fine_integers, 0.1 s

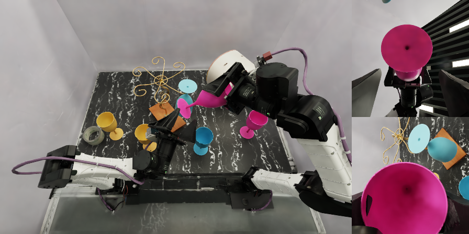R 211 -103 430, 77 48 -42, -3 -64 -77, 79. L 162 -8 364, 91 -33 23, 3 63 77, 88. Camera -125 10 852, 51 2 -86, 0 -100 -3
21057,-10336,43020,-20988,4876,-9690,7906,16186,-837,36362,8015,10878,4858,8820

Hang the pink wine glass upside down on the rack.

21646,-10096,43101,-20979,4961,-9949,7276,16651,-1168,36181,8173,10701,4699,8820
